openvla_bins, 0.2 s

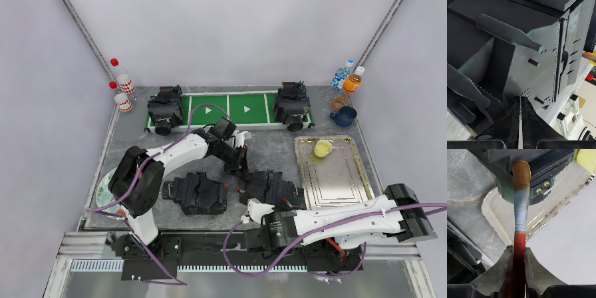R 225 189 697, 26 -15 95, 13 -97 -19, 8. L 87 101 805, 75 49 44, 59 -20 -78, 0. Camera 853, -3 -50 -87

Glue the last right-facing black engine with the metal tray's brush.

128 126 125 129 125 129 0 128 128 128 128 128 128 0
